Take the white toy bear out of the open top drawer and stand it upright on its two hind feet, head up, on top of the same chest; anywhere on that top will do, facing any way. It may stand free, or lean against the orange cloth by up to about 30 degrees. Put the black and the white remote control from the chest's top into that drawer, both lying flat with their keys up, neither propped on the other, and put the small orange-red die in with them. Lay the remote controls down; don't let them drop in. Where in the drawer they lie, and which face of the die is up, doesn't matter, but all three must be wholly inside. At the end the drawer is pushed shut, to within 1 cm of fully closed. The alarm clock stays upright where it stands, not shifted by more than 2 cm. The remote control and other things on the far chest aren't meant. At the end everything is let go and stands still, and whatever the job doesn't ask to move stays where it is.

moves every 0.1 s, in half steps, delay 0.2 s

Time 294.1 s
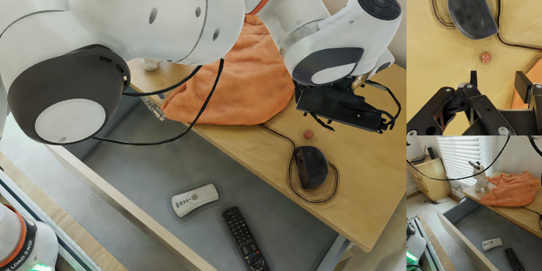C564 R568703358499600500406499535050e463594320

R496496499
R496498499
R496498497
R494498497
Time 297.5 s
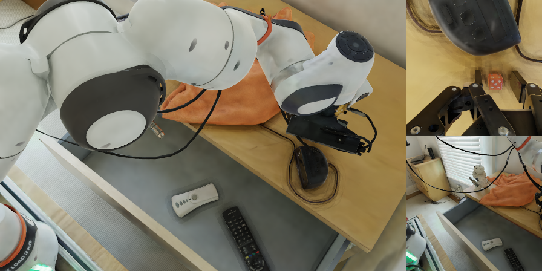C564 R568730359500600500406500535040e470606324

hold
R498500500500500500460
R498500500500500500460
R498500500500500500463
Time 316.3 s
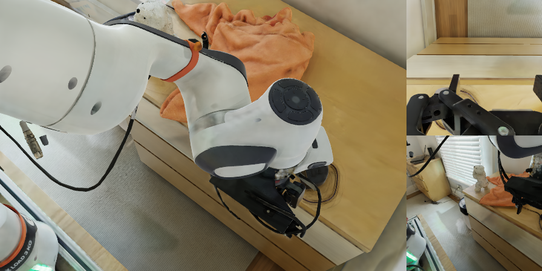C564 R533701315499600499421500562088e435570299

R494496501
R498494502
R500496502
hold
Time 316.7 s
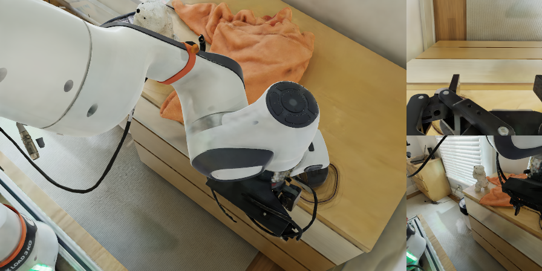C564 R531701314499600499421500561088e435570298

hold
hold
hold
hold
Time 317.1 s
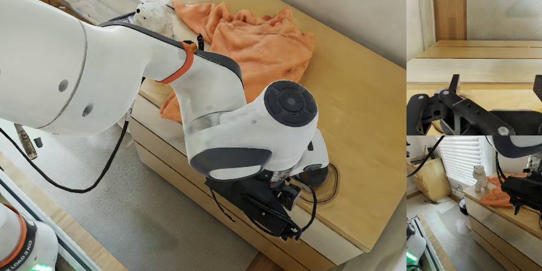C564 R531701314499600499421500561088e434570298

hold
hold
hold
hold
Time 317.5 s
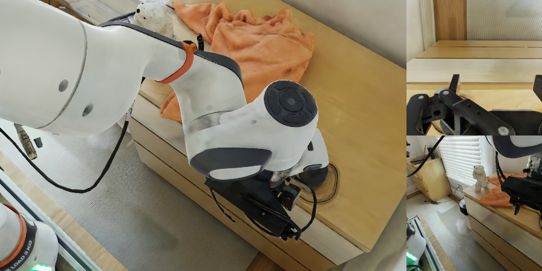C564 R531701314499600499421500561088e434570298

hold
hold
hold
hold
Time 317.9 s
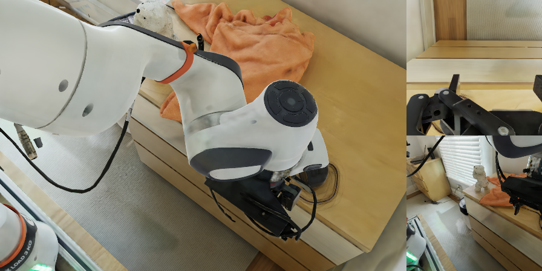C564 R531701314499600499421500561088e434570298

hold
hold
hold
hold
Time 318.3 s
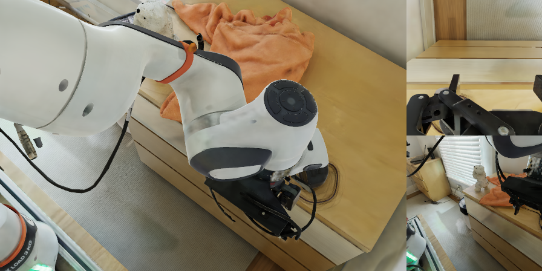C564 R531701314499600499421500561088e434570298

done
